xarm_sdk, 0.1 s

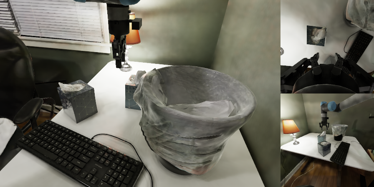R 709 -108 246, 0 0 -100, -95 -30 0, 60. Camera 174 -424 481, 78 33 -53, 40 -91 2
arm.set_servo_cartesian([709.1, -108.4, 245.8, -179.9, -0.1, -72.5])
arm.set_gripper_position(600)

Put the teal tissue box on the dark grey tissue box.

arm.set_servo_cartesian([775.5, -126.4, 211.7, -180.4, -0.1, -77.2])
